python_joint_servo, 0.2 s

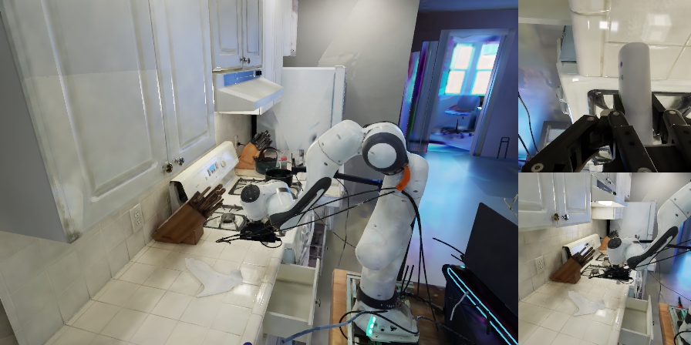R joints -29 -7 21 -144 -47 132 114, 443 -172 114, -1 -59 -81, 100 5 -5, 27. Camera 174 876 816, 25 -90 -37, -96 -27 0
arm.servo_j([-0.503, -0.123, 0.371, -2.510, -0.822, 2.297, 1.986])
arm.gripper.move(0.027)

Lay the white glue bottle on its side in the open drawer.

arm.servo_j([-0.468, -0.292, 0.240, -2.665, -0.556, 2.504, 1.558])
arm.gripper.move(0.000)
